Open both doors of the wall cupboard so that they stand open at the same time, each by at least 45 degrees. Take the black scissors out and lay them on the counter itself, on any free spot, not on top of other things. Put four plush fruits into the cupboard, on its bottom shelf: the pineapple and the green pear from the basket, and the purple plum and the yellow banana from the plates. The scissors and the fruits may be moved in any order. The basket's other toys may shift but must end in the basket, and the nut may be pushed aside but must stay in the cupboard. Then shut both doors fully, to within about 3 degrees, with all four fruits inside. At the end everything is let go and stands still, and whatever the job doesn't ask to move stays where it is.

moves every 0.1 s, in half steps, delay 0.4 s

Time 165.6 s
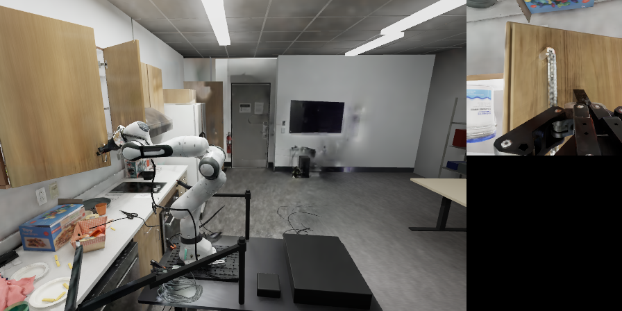C513 R299575574414547520477500403000e466576544

R386486518502486501500
R400486512502486501500
R394486512502486501500
R388486510502486501500
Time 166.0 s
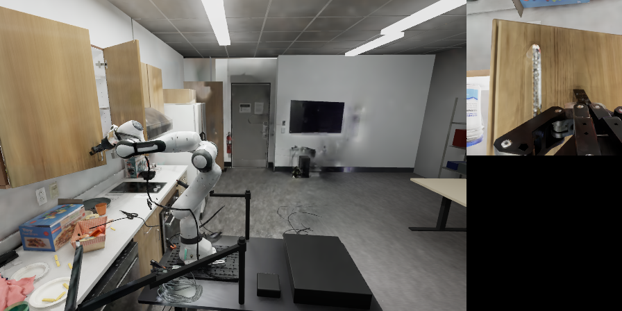C513 R288575578413547515483500402000e456570551

R405486505501488502500
R410486502499488502500
R417486498499488502500
R425484498499488502500
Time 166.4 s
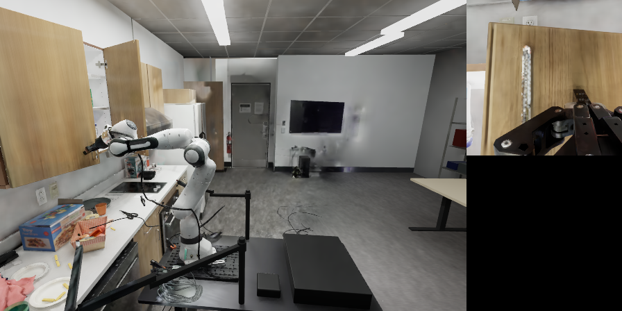C513 R277575581413548512487501401000e445567556

R430484498501490502500
R437486495501490502500
R441486495499492502500
R447488494499492502500
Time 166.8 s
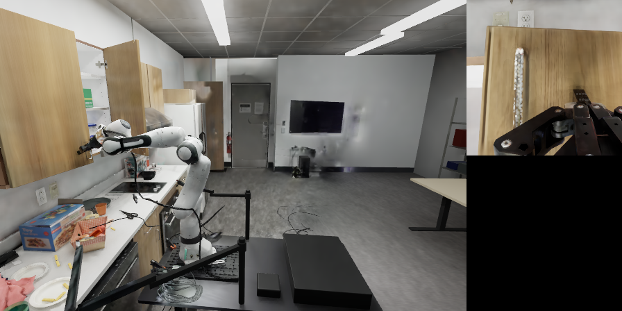C513 R268576583413548509490501400000e437565560

R452488494499492502500
R461488492499492502500
R463488491499494502500
R465488491499494502500
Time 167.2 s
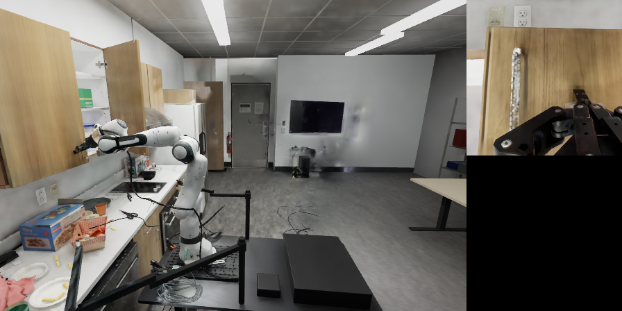C513 R262575584413548507492501400000e431565562

R465488491499494502500
R465490491499494502500
R465490491499494502500
R467490492499494502500
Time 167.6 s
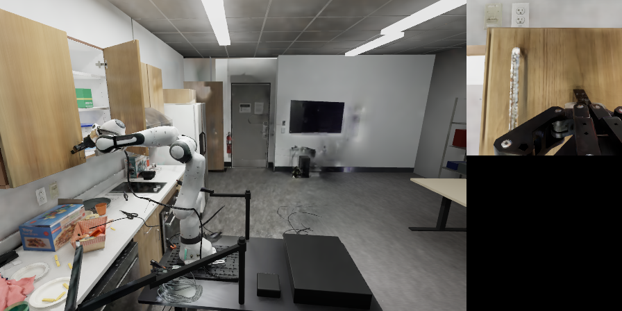C513 R259575584412548506494501400000e428565563

R471490491499494502500
R476490491
R478490491
R480490490
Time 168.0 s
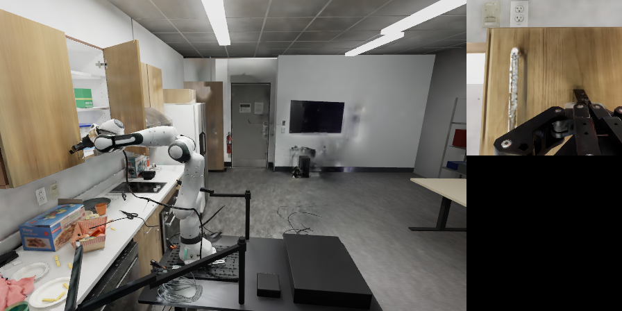C513 R256575584412548505494501400000e426565563

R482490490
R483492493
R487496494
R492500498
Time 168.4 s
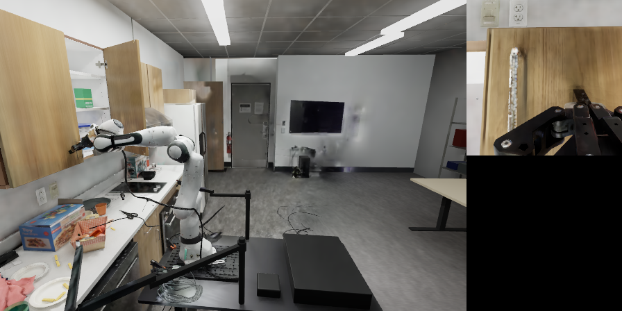C513 R255575584412548505495500400000e424565564

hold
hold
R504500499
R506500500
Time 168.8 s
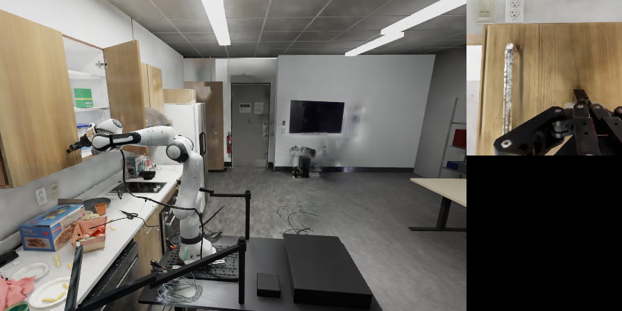C513 R253574583412547503497500400000e423565564

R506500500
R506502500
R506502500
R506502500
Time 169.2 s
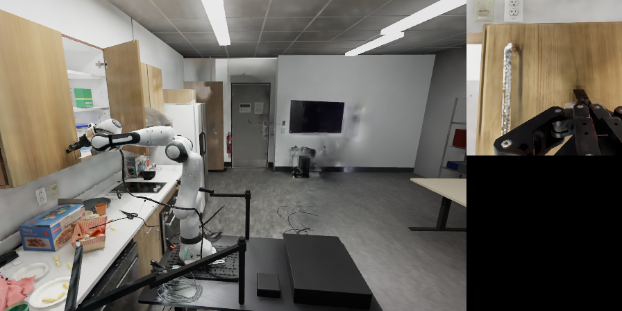C513 R253574583412547503497500400000e422565564

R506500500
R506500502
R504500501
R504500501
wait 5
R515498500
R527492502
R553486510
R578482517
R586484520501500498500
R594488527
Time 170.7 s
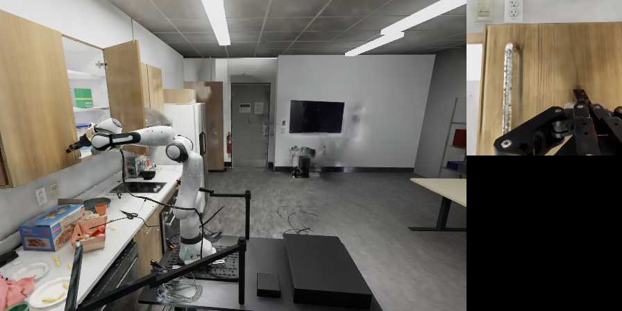C513 R253573583412547503497500400000e423565564

R595492531
R597496538501498496500
R575502527
R573504528
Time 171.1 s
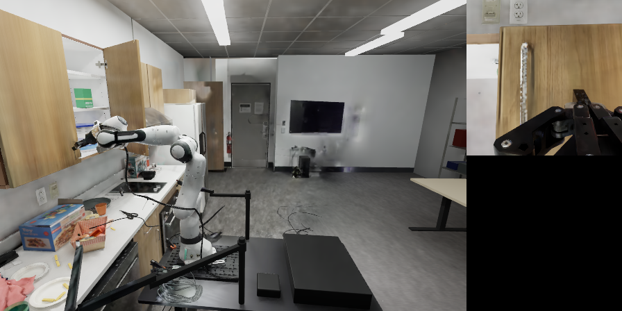C513 R263569587412547503496500400000e432565563

R575504529
R581504537
R567504529
R571502528
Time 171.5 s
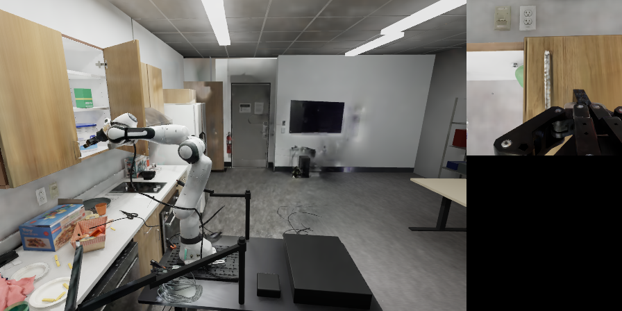C513 R276568593413549504496500400000e442566562

R573502528502496501500
R579502535
R565502528
R569502529500494500500
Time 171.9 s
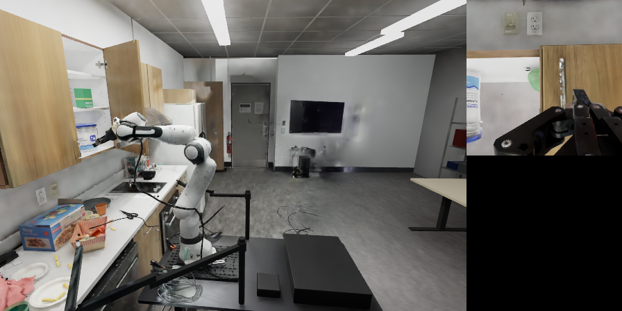C513 R286567599413549504496500400000e451567562

R570502530
R577502536
R562502529
R565502528
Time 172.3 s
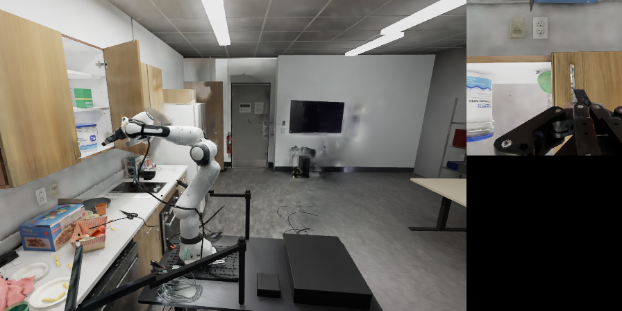C513 R297567605413550503497501400000e458570562

R568502531
R576502540501496502500
R563502534
R566502539
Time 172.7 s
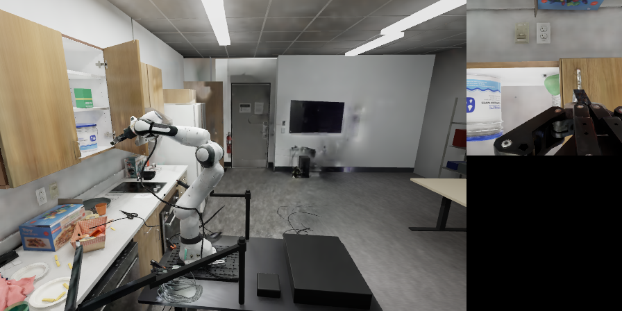C513 R306567610413550502498500400000e465573563

R567502541
R573502549504498501500
R558502543
R560504550504498499500
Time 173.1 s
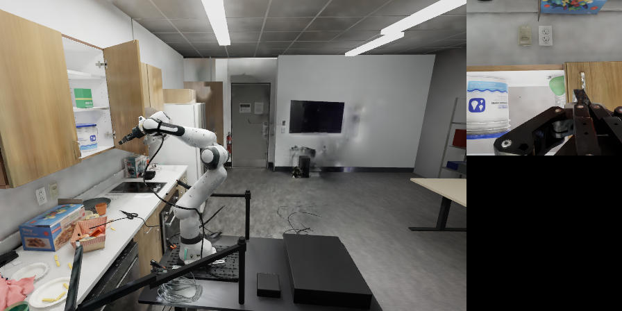C513 R316567615413549500500499400000e472576563

R561506554505498497500
R566508566507498498500
R554504556507500498500
R552500564507500498500
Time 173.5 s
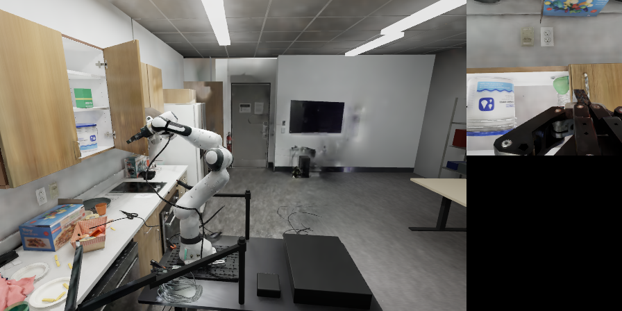C513 R327567622412548497502498400000e478580564

R550498569507500498500
R552498583505498497500
R541496571
R534496575505498497500
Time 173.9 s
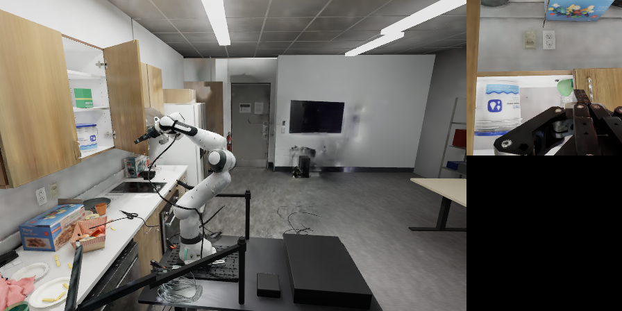C513 R336569629412548496504498400000e481583565

R526496581507496498500
R524498593507494498500
R515498580505496497500
R507500588505496497500
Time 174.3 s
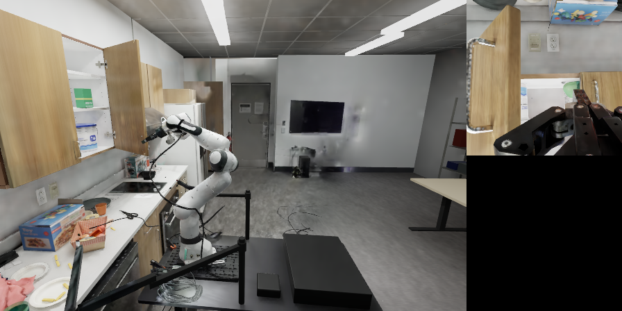C513 R344570638412548494506498400000e483584567

R497500593506496495500
R495502607507496496500
R491500591507498496500
R478500594507496496500
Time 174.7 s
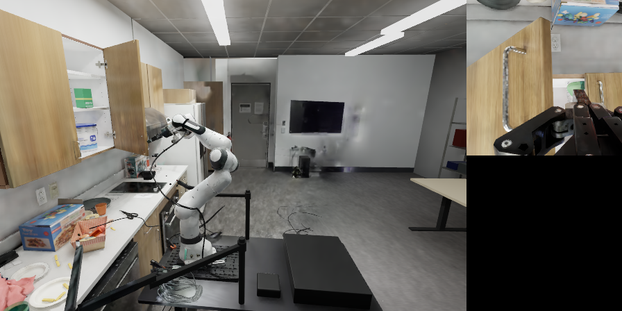C513 R349571648412546491510498400000e483584572

R467500595506496495500
R459500602506496495500
R462496585506498495500
R442490547506500495500
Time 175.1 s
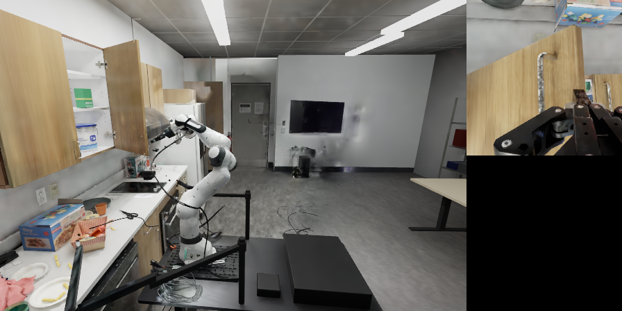C513 R349573659412545488513498401000e479584581

R424484515507502496500
R419484498507504496500
R418484481507508496500
R419484463507510498500
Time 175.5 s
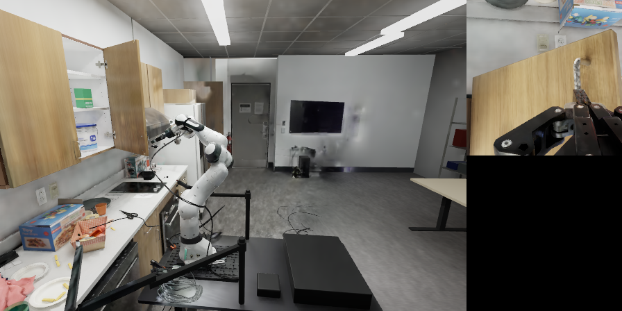C513 R345576670412545484516498401000e473582588

R424486448504512499500
R444492458502514499500
R441496459501514498500
R436498464500516500500
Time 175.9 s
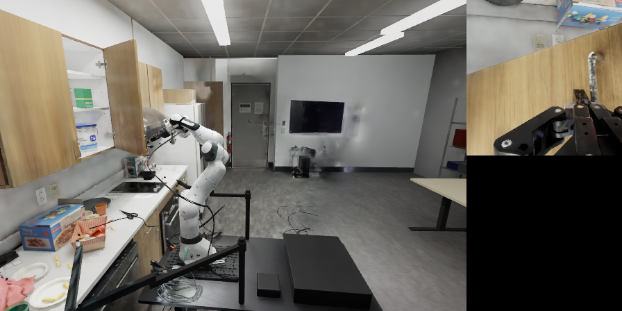C513 R335575665413547484519500402000e469580590

R424496460500516500500
R435498472501516498500
R428500474501516498500
R422498476501518498500
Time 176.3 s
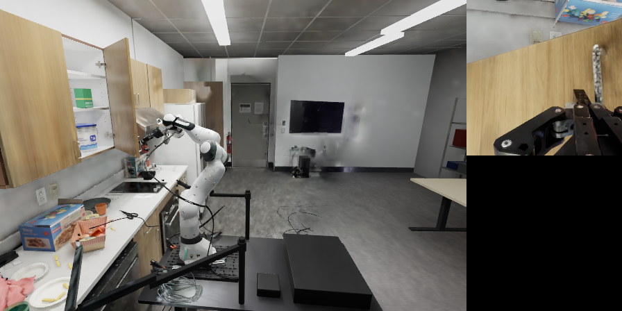C513 R326574656413547485517501402000e467578587

R412498473500518500500
R426498482500516500500
R418498481500516500500
R412496482500516500500
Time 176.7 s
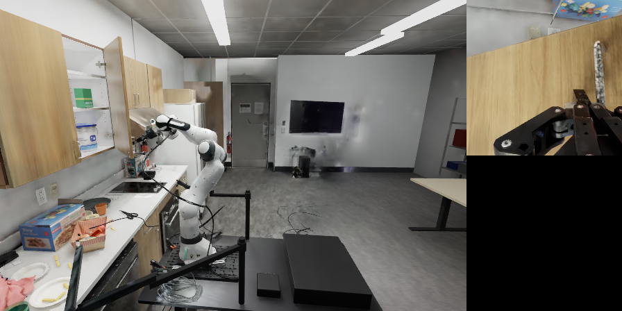C513 R318574650413547487515501401000e465576586

R402492479500516500500
R416492487502514501500
R411490492502514501500
R403486496501514502500
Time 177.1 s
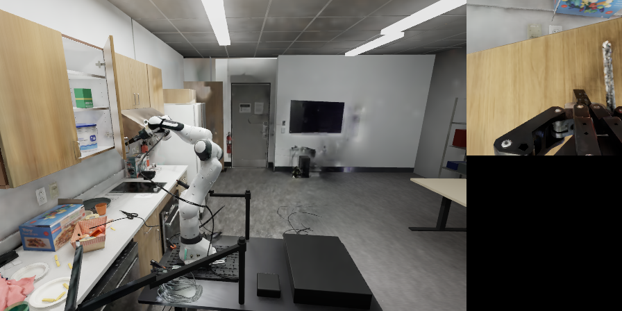C513 R308575645413547490512500401000e459573584

R395482495501516502500
R410482500502514501500
R405484505502514501500
R398482507502514501500
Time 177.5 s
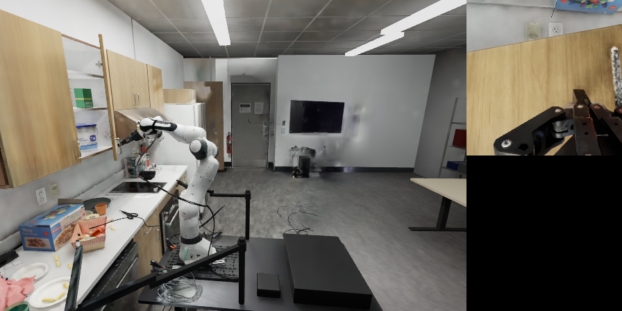C513 R297576640412548492509500400000e452570583

R386480509501516502500
R407482511501514502500
R408482514504516501500
R409482516504516501500
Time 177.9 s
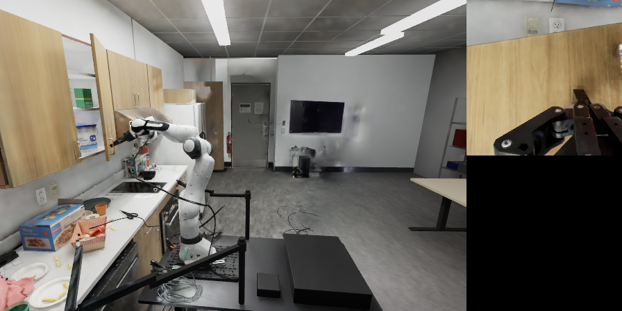C513 R287576637413548494507500400000e444568582

R415480518503514503500
R419482517503514503500
R428484516504512501500
R435484516506510502500
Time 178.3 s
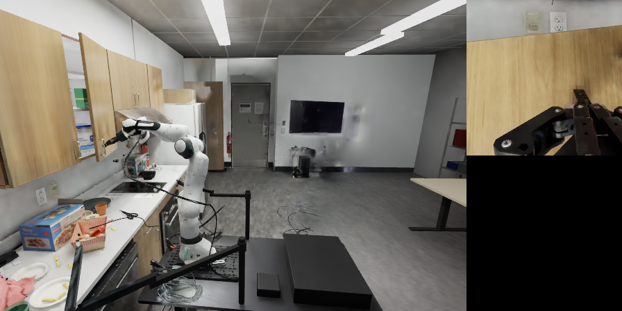C513 R276576636412548495505499400000e433567581

R443484514506510502500
R448486513506508500500
R455486511506506500500
R457488510506506500500
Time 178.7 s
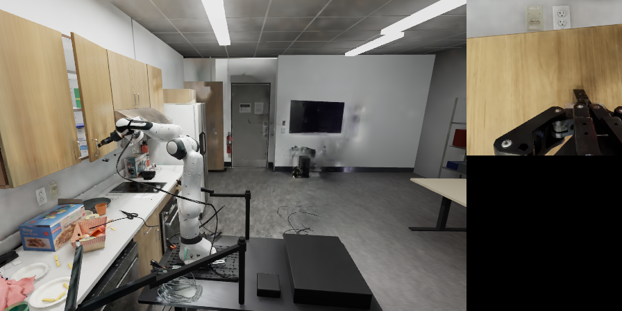C513 R266575636412548498501498400000e423566577

R466488509506504500500
R469490507506504500500
R470490508506504500500
R472492508504504499500
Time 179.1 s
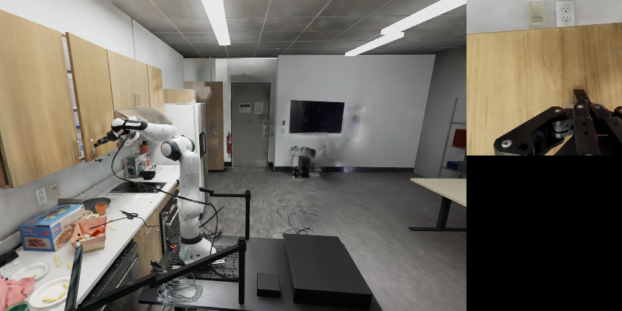C513 R261575637412547500499498400000e417567575

R472492508504504499500
R472492508504504499500
R472492508504504499500
R476494510504504499500
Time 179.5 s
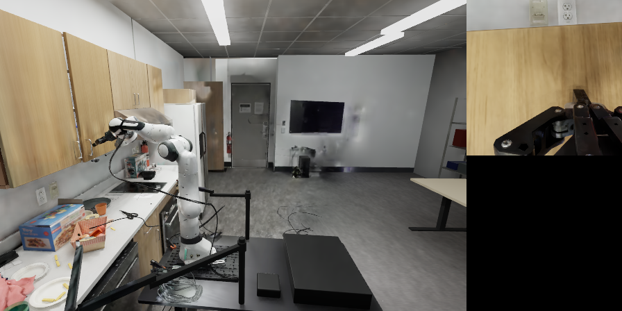C513 R259575636412547501499499400000e414567574

R480494511504504499500
R483494509504504499500
R484494510
R486494510
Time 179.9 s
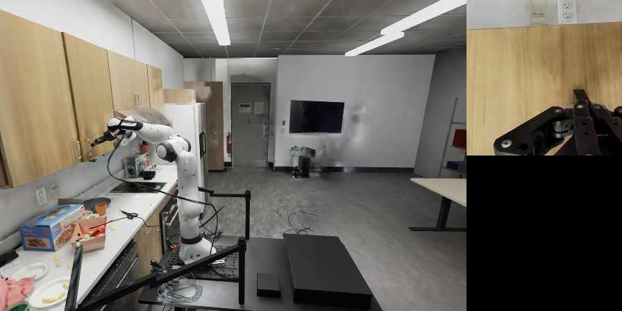C513 R257574636412547501498499400000e412568573

R487496509
R489498507
R494498505
hold
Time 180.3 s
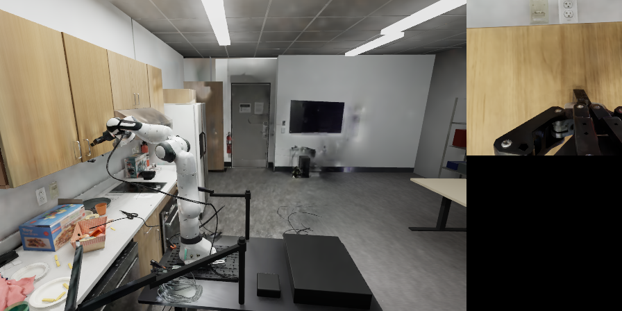C513 R256574636412547502498499400000e411568573

hold
hold
R504500499
R503500497
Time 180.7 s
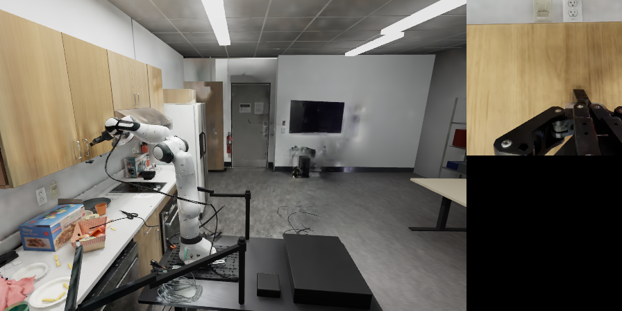C513 R255574637412548504497502400000e408568572

R503500497
R503500497
R503500497
R503500497
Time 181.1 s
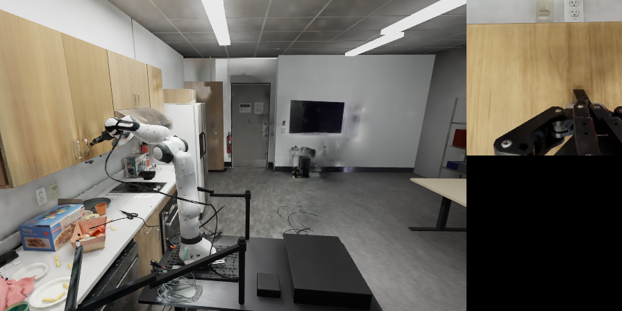C513 R255574638412548504496501400000e408568572

R503500497
R503500497
R503500497
R503500497
R501502496
R501502496
R501504496
R501504496
R511496497500498500540
R522488496502498501540
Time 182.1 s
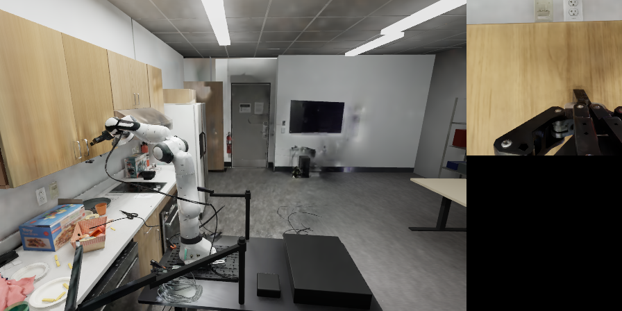C513 R255573638412548503496501400000e408568572

R553466497502500501540
R581448495500500500540
R607428491499500502540
R625416488499498504540
R598440488497496503540
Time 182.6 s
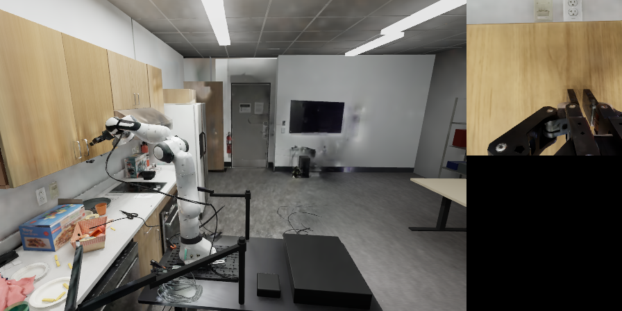C513 R257572638412548504496501400022e412568574

R564470488498496501538
R530498492498498499529
R505512497501502498519
R494516500503502497510
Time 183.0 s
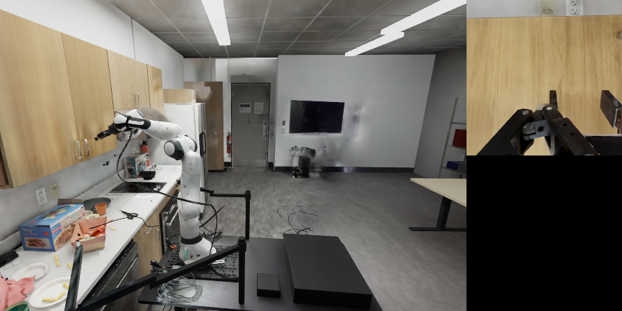C513 R271560638412547504496501400060e424566577

R493510504
R495504509
R497500511
R497496510
